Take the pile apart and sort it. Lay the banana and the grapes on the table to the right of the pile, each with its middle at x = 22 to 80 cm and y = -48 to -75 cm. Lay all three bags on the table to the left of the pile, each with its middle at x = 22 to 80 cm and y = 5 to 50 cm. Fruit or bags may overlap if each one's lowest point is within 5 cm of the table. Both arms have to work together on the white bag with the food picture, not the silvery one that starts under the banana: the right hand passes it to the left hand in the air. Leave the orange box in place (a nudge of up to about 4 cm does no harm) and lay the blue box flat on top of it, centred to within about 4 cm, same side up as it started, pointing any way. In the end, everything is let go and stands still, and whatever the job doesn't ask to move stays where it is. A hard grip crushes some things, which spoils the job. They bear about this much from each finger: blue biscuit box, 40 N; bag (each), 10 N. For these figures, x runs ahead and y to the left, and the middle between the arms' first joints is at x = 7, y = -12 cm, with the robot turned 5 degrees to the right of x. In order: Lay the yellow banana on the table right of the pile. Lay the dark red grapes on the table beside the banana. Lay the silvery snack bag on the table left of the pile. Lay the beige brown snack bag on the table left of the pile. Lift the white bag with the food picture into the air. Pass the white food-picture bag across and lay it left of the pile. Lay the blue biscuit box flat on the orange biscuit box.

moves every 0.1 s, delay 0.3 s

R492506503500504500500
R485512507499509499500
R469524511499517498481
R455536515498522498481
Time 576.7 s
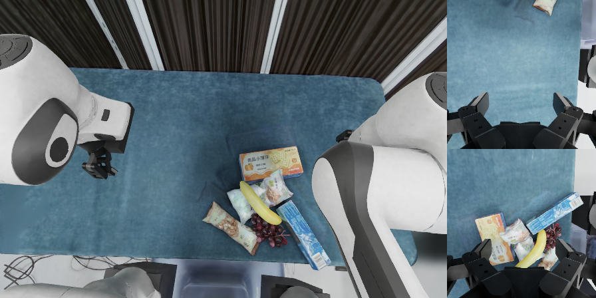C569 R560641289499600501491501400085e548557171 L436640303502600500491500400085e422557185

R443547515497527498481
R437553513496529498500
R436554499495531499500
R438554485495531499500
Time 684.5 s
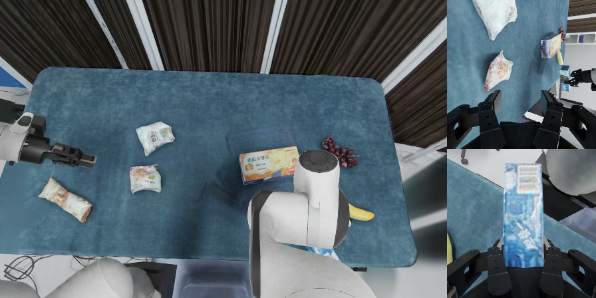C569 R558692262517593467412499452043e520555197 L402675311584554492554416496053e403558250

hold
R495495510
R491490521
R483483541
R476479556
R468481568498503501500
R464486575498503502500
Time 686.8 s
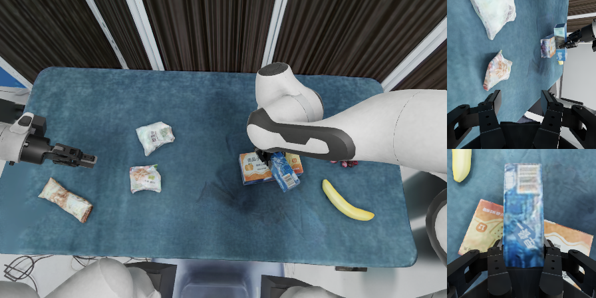C569 R539698319514593467411497454043e576569255 L403675311584554492554416495053e404557250

R493497496499499497500
R494497496499499497500
R496497497
R499498498
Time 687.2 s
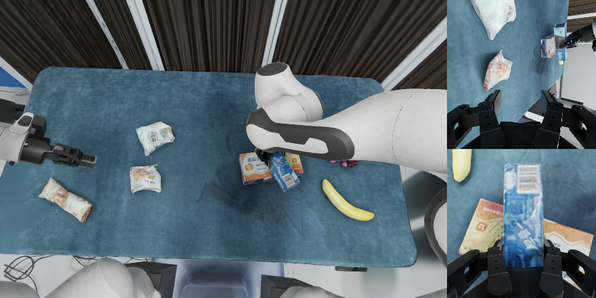C569 R539698319515593467411497454043e575569255 L403675311584554492554416495053e404557250

R502498499
R504498500
R504498500
R502498499
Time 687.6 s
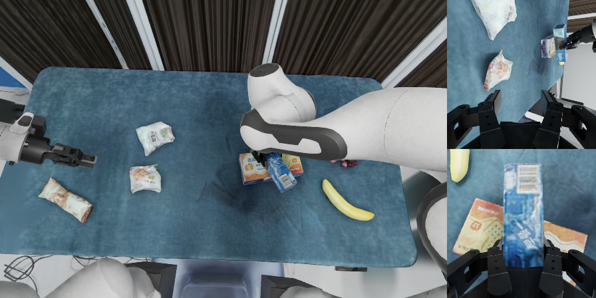C569 R536698318517593466412499453043e574569256 L403675311584554492554416495053e404557250

R501498499
R500498499
R500498498
R500499498
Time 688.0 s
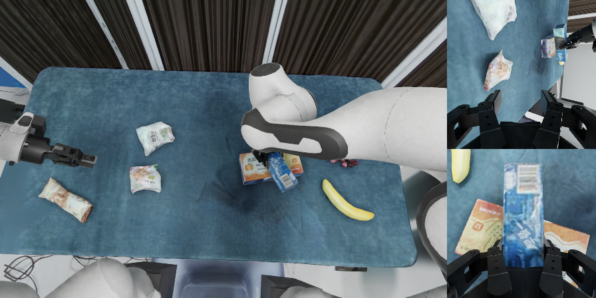C569 R537698318517593466412499453043e574569256 L403675311584554492554416495053e404557250

R499499497
R499500497
R499500497
R499500497
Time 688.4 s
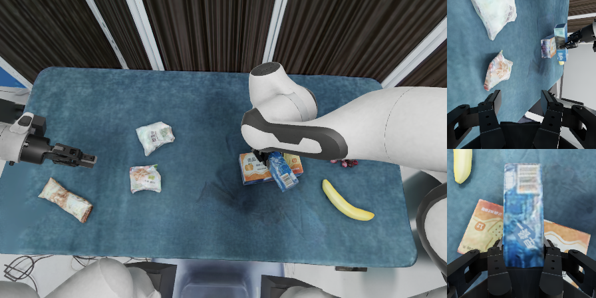C569 R538698319517593466412500453043e574568256 L403675311584554492554416495053e404557250

R499500497500499501536
R499500498500499501536
R500500499500499501536
R500500500500500501524
R500500500500500501511
hold
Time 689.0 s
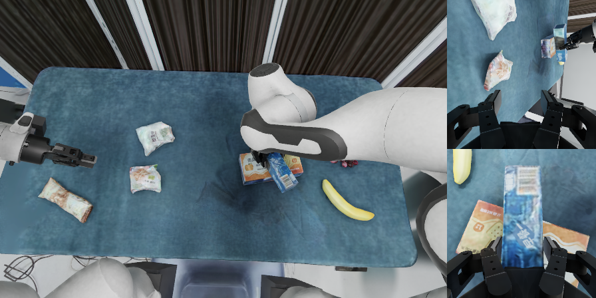C569 R537698318518592466412500453062e573568256 L403675311584554492554416495053e404557250

hold
hold
R498501500
R498501500
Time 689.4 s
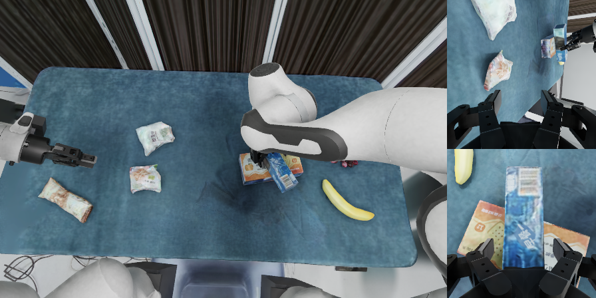C569 R538697318518592467412500452079e573568256 L403675311584554492554416495053e404557250

R498501500
hold
hold
hold
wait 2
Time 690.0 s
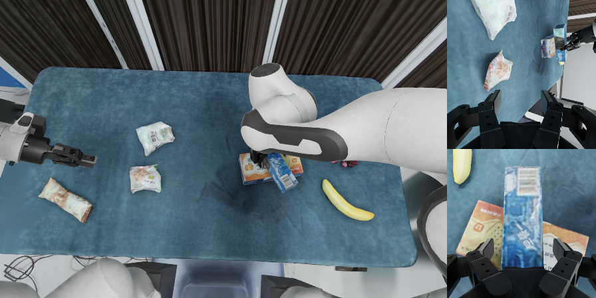C569 R537697318517593467412499452079e573568255 L403675311584554492554416495053e404557250

R498490504
R496479508
R494463513
R495450517
R498439515
R500434511
R503441506
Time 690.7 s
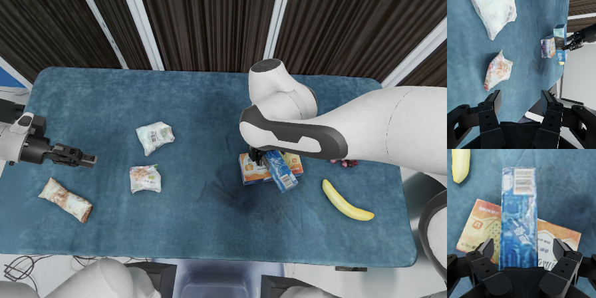C569 R535693319515593467412497453079e572566254 L403675311584554492554416495053e404557250

R505450503
R505468501
R505482501
R503491501
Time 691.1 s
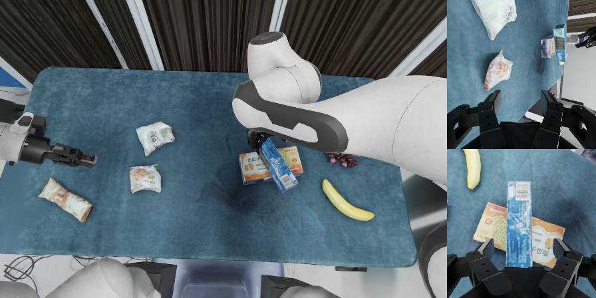C569 R534676322515593467412498453079e567561248 L403675311584554492554416495053e404557250

R502495501
R502496501
R502496501
R501496502
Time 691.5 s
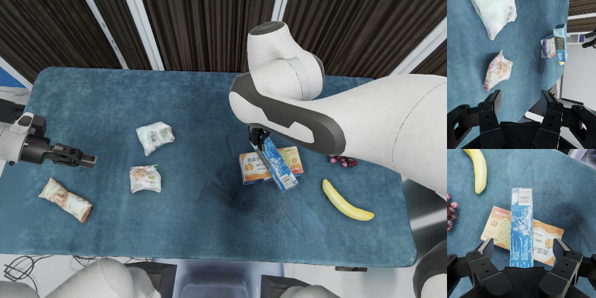C569 R535671322517593468412500452079e564558244 L403675311584554492554416495053e404557250

R500497502
R499498502
R498500502
R498501501
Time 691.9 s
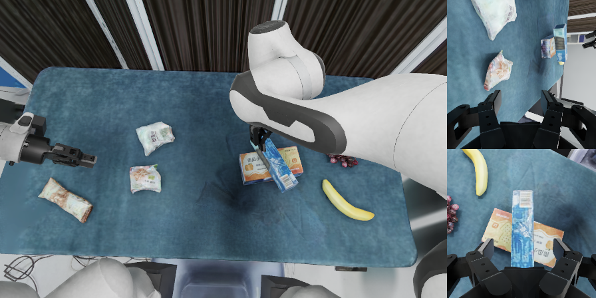C569 R535670322518593467412500452079e564558244 L403675311584554492554416495053e404557250

R498502500
R498503500
R498502500
R498502500
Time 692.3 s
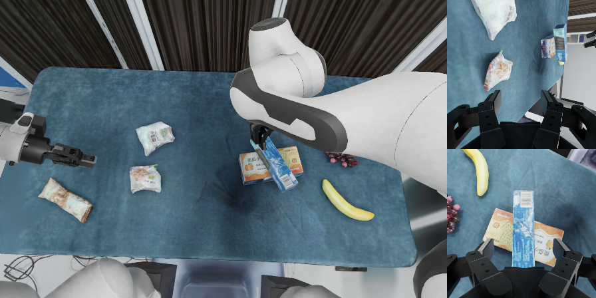C569 R536669322518593467412500453079e564558244 L403675311584554492554416495053e404557250

hold
hold
hold
hold
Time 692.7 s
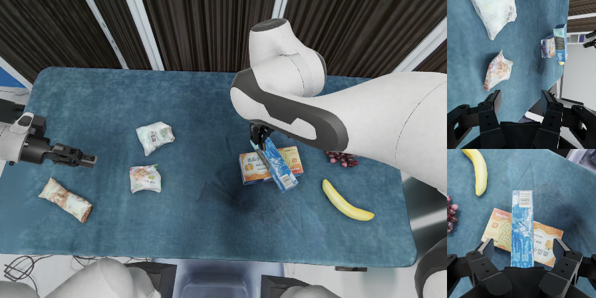C569 R535670322517593466412499453079e565558244 L403675311584554492554416495053e404557250

hold
hold
hold
hold
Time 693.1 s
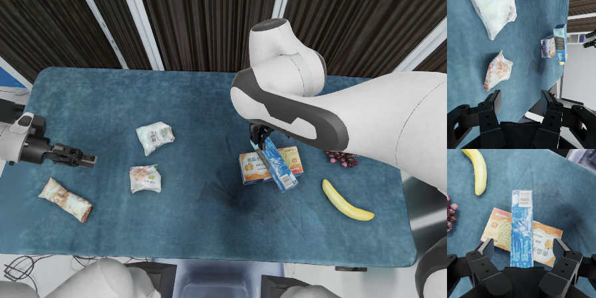C569 R535670322517593466412498452079e565559244 L403675311584554493554416495053e404557250

hold
hold
hold
hold
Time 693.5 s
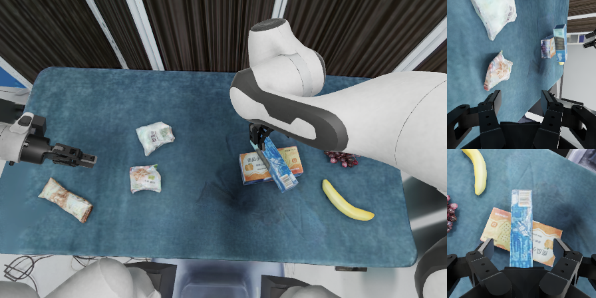C569 R535670322517593466412499452079e565559244 L403675311584554493554416495053e404557250

hold
hold
hold
hold
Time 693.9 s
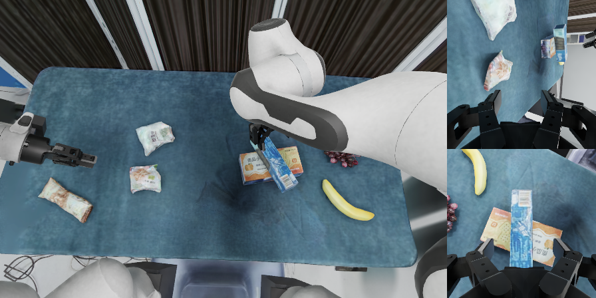C569 R535670322517593466412499452079e565559244 L403675311584554493554416495053e404557250

done
